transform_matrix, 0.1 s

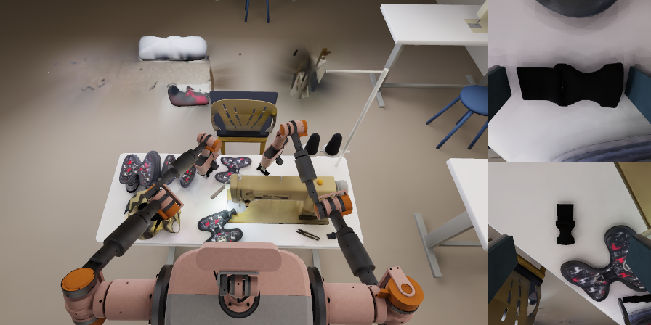R 638 -121 124, 11 12 -99, -77 64 -1, 77. L 659 171 14, 5 -2 -100, -88 47 -5, 78. Camera -94 -8 1276, 54 0 -84, 2 -100 1
right matrix: -0.631 -0.768 0.107 0.638 -0.759 0.640 0.118 -0.121 -0.159 -0.007 -0.987 0.124; gripper: 0.077
left matrix: -0.472 -0.880 0.047 0.659 -0.882 0.472 -0.020 0.171 -0.005 -0.051 -0.999 0.014; gripper: 0.078

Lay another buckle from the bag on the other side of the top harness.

right matrix: -0.632 -0.768 0.107 0.638 -0.759 0.641 0.118 -0.120 -0.159 -0.007 -0.987 0.124; gripper: 0.078
left matrix: -0.472 -0.880 0.047 0.659 -0.882 0.472 -0.020 0.171 -0.005 -0.051 -0.999 0.023
